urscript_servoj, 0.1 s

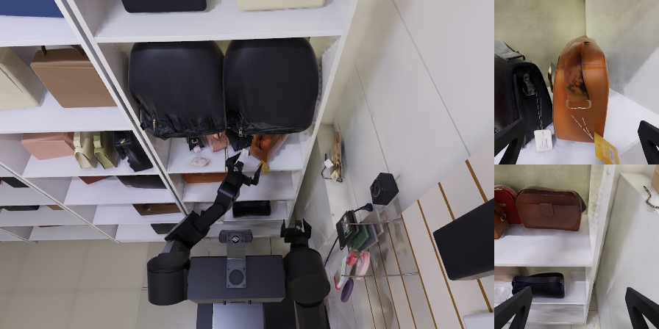R joints 31 9 -1 -124 -8 -4 22, 291 -236 214, 94 0 -34, 1 -100 0, 84. L joints 33 -8 -46 115 13 23 -44, 466 -46 461, 86 -51 -1, -51 -86 -6, 99. Camera -140 -46 1446, 51 1 -86, -2 -100 -2
servoj([0.5402, 0.1555, -0.0133, -2.1578, -0.1352, -0.0688, 0.3877]) # right
rq_move(41) # right
servoj([0.5767, -0.1379, -0.8106, 2.0036, 0.2186, 0.4069, -0.7737]) # left
rq_move(1) # left

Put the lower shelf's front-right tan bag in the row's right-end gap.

rq_move(38) # right
servoj([0.5850, -0.1503, -0.8022, 2.0328, 0.2287, 0.4032, -0.7998]) # left
rq_move(0) # left
